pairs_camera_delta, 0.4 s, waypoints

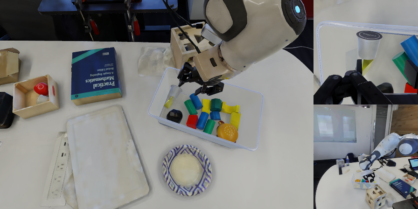R 109 -57 583, -33 26 91, 87 45 19, 61. Camera 598, -2 -45 -89

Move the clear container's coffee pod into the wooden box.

position x=-7 y=-4 z=-6 rotation rx=-0.3 ry=-5.2 rz=+2.1 grip=-13
